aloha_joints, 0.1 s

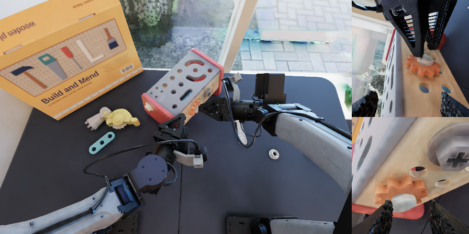R joints 5 96 50 -10 -60 10, 339 -58 117, 22 88 -43, 37 -48 -80, 37. L joints -52 74 15 47 -28 70, 272 7 150, 90 -40 -19, -27 -17 -95, 61. Camera 97 5 614, 39 5 -92, 5 -100 -3
[-0.915, 1.290, 0.262, 0.819, -0.494, 1.215, 0.65, 0.079, 1.669, 0.875, -0.177, -1.039, 0.173, 0.39]

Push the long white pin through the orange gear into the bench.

[-0.901, 1.183, 0.361, 0.468, -0.439, 1.013, 0.66, 0.037, 1.641, 0.810, -0.032, -0.927, 0.008, 0.38]
